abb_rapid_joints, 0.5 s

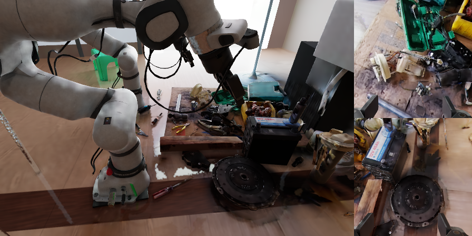R joints -6 -64 -5 -159 0 124 -10, 350 -385 390, 50 -1 -86, 1 -100 2, 89. L joints -3 -54 -24 -162 -8 133 -26, 360 203 304, 44 8 -90, 15 -99 -1, 89. Camera 99 -827 642, 14 81 -56, 98 -17 0
T_ROB_R: MoveAbsJ [-5.7,-64.3,-4.9,-159.2,-0.3,124.3,-10.1], vmax, fine, tool0;
T_ROB_R: g_MoveTo 89.1;
T_ROB_L: MoveAbsJ [-2.8,-54.4,-23.6,-162.3,-8.2,133.0,-25.8], vmax, fine, tool0;
T_ROB_L: g_MoveTo 89.0;

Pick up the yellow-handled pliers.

T_ROB_L: MoveAbsJ [-2.2,-41.1,-48.7,-155.5,-14.8,135.0,-56.4], vmax, fine, tool0;
